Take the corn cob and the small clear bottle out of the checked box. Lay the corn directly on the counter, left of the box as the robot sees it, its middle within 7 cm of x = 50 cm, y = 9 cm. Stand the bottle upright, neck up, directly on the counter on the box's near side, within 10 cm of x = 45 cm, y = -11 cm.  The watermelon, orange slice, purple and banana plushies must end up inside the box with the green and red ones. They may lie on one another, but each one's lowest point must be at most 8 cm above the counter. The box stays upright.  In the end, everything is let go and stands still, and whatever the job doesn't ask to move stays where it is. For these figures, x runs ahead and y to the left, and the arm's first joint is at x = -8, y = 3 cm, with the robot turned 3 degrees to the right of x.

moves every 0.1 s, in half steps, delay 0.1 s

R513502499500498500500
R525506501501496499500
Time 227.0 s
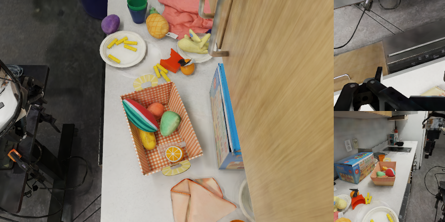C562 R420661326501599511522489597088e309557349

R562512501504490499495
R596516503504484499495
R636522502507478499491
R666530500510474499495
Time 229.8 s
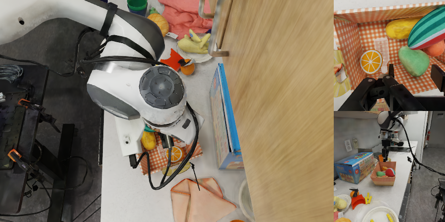C562 R499677328498597524478476595058e390576343

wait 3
R496514493496506504500
R494526487491510511500
R489560472480522523500
R486590457467532535500
R487606453464534538500
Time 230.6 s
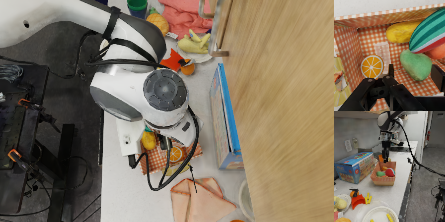C562 R497681327494597522484477596058e392579343

R494612457464530535500
R502600469472520522500
R504586475478514514500
R505568479484506506500
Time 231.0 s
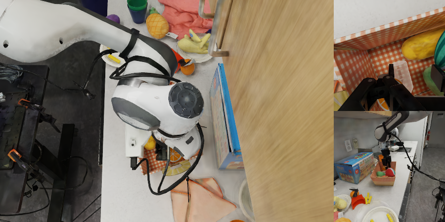C562 R495697323481597513499486599058e399588344

R507556481486502502500
R515542484486486502493
R521532487487470503493
R526522493488458505492
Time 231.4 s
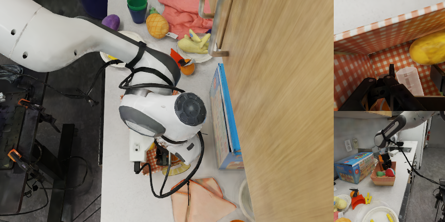C562 R495706322478597511498489599053e403593345

R527516495490452506500
R523510493491460505500
R520506493491468505500
R513502491491480502500
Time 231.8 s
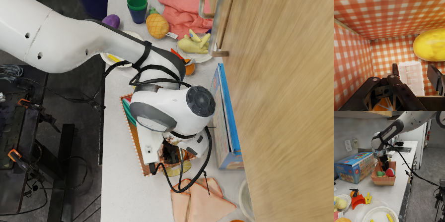C562 R497709323474597504479490597048e406598345

R509500489491488502500
R505500490493492501460
R503498492493494501460
R502498490493494501460
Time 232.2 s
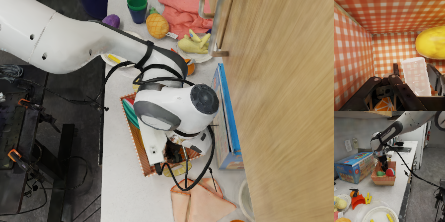C562 R499709323473596503474490596040e407600345

R502500493493496501466
R502500496496498501469
R500500497497500500470
R500500497497500500470
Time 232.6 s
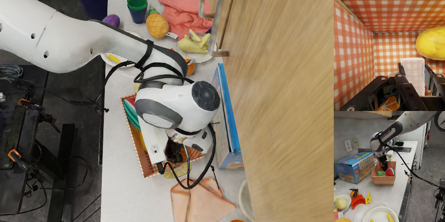C562 R499709322473596500471492595031e407601346

hold
R499488499500500497490
R499476501500500494490
R494448502504498486490
R491420505505496479490
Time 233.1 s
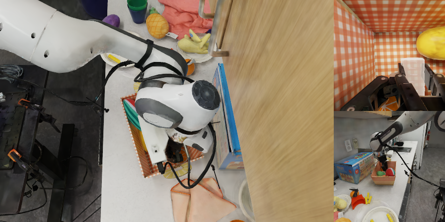C562 R499709322474596499471493595031e407599346

R470384508516500470490
R446356511528504465490
R417356521548498457490
R395366526564490454490
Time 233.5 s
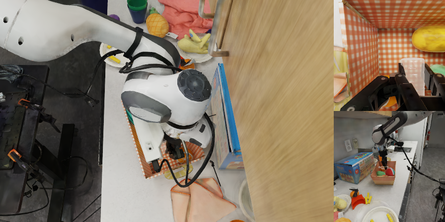C562 R501695321487599504469492595031e399588345

R375392537575476449490
R364414543580466445490
R363446547572464431490
R365468547563468423490
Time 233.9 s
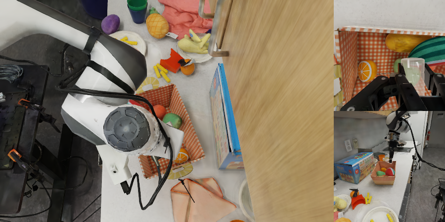C562 R488679323506592540453468582031e382571338

R393482542542480439490
R400500541528492432490
R428500537516498449490
R423510537514504437490
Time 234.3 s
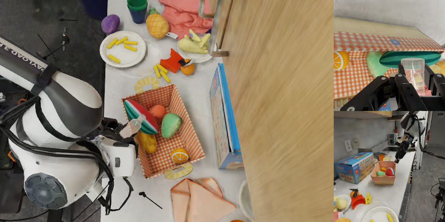C562 R475677326527573563433467567031e370564334

R435508526507506451490
R429522520509510441490
R424536517509512435490
R431564516512514436490
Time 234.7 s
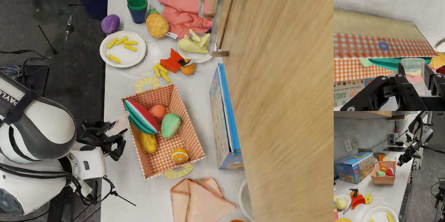C562 R469681330546558568426482565031e366562334

R438590512516514440490
R461608505515512457490
R482620500515510468490
R496608498510508481490
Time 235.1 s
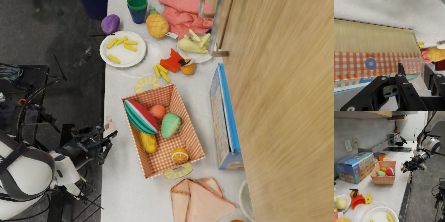C562 R461692332562537569426497567031e371567328

R504592496506506486490
R507564493503506492490
R506540492500506494490
R505518490499506496490
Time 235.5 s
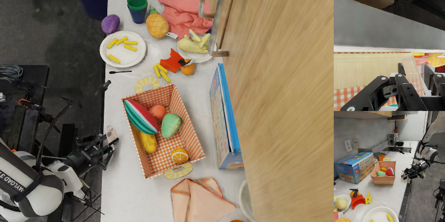C562 R460706333564531570426499568031e381576320

R502506493499506496490
R500502497497506497490
hold
R498504504497504500534
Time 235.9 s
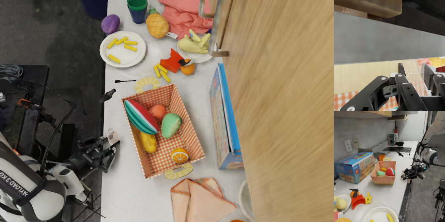C562 R461707331565529570427499568031e385579321

R497504503499504499534e503498513
R494502502500504500534e497496503
R493500498500504500525
R493498498499504499515
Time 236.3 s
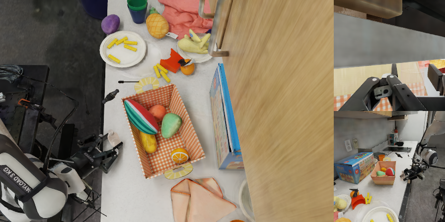C562 R462708332565530570427499568054e387579324

R495498497499502499505
R496496498
R499494499
R500494500
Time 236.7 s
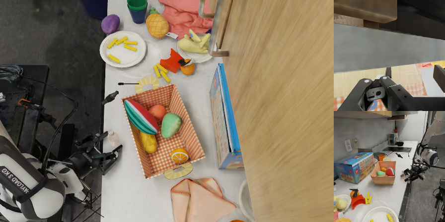C562 R461709332566530569428499570064e387579324

R500492500
R500492500
R500494500
R499494501
R500496503
R498498504
hold
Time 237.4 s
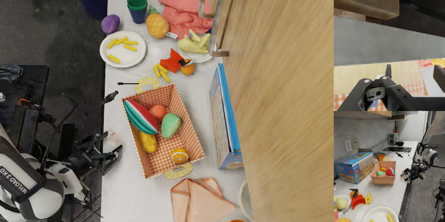C562 R461708332566530569428499570064e386579324

hold
hold
hold
hold
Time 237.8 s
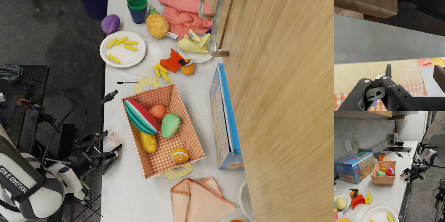C562 R461707332566530569428499570064e385578324

hold
R499490499
R497476497
R492438494
R488404492
R488382489499500511500
R489372491500502524500
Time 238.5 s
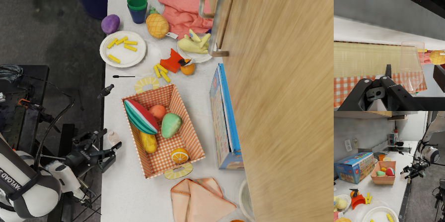C562 R461700331566529569427505568064e381574326

R499382499500504551500
R509394508497504572500
R522412518492504590504
R524438521496508576500
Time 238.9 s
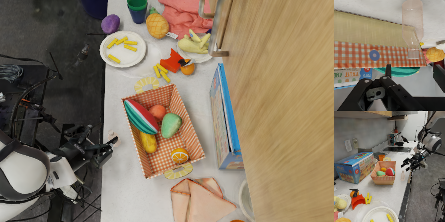C562 R461685330557545569424496565064e367563333

R536450519494510580500
R529474512498514566500
R536484508491526575500
R537492505494528562500
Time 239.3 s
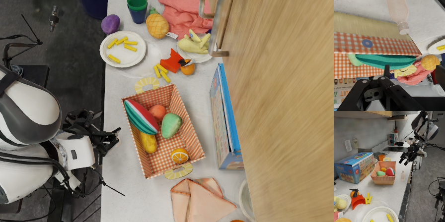C562 R463676332539565565427478565068e359558339

R545486511489536569500
R540486512492536558500
R552486513484554563500
R556492515478566562500
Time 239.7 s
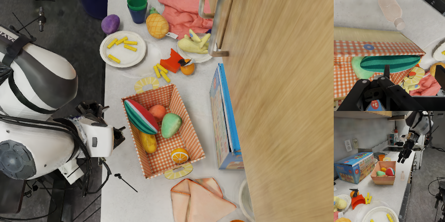C562 R467673333526579556441467573068e359558342

R550496514480564555500
R555498520474576550505
R554502516472582547505
R546506513475576538500
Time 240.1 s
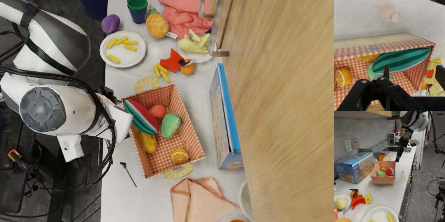C562 R473672334519590538469469590071e360558344

R553508517471584537500
R553512514470586535500
R549514510474578531500
R556518512474578528500
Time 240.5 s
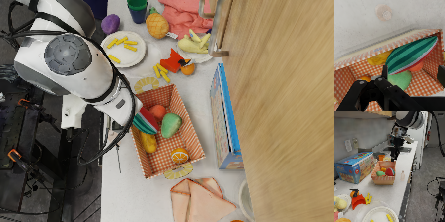C562 R477670336513597518502482598073e362559347

R555522507473578530500
R549522504473576530500
R547520504474570528500
R540518502479558521500
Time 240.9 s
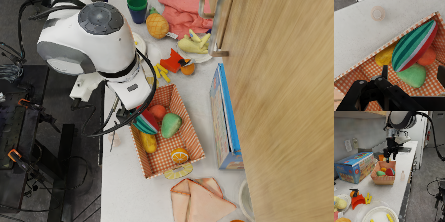C562 R482671338506600503529496595073e367561349

R533516500483548517500
R524516497487538512500
R516514497490532509500
R511512498493528507500
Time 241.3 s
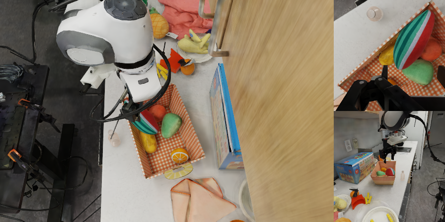C562 R486671338500600496541503591073e373564351

R508512500495526507500
R507512502495524507500
R507512502495524507500
R508512503494522505500
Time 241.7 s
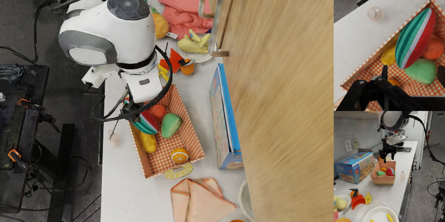C562 R486672338499600495544505590073e374564352

R508510503496518504500
R506506500499514501500
R503502497500512500500
R499498496500508500500
